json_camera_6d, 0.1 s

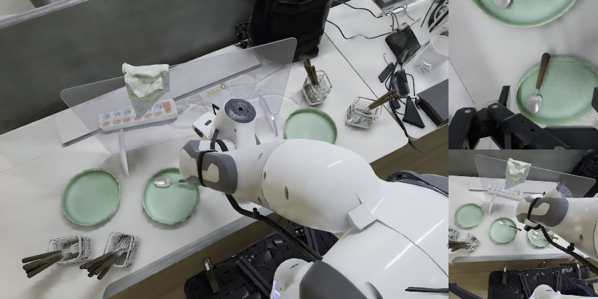R -48 48 908, -24 38 89, 3 92 -39, 89. Camera 1039, 0 -38 -92
{"arm": {"position": [-0.048, 0.048, 0.908], "rotation": [0.970, 0.065, 0.233, 0.032, 0.921, -0.389], "gripper": 0.089}}

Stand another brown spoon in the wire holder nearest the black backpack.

{"arm": {"position": [-0.081, 0.046, 0.917], "rotation": [0.959, 0.102, 0.263, 0.006, 0.924, -0.382], "gripper": 0.088}}
